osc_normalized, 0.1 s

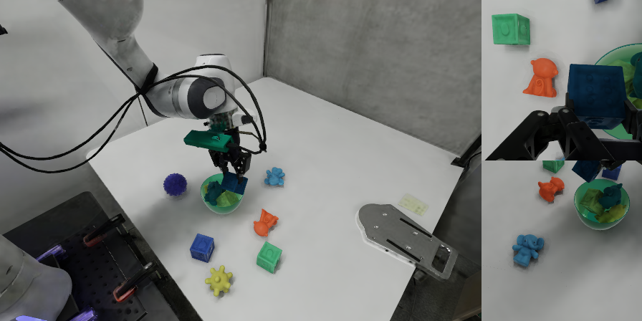R 524 -52 179, -8 -27 -96, -20 95 -25, 48. Camera 191 -414 706, 52 52 -68, 71 -70 1

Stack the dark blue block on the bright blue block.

[-0.131, -0.049, -0.033, 0.006, 0.153, 0.042, 0.83]
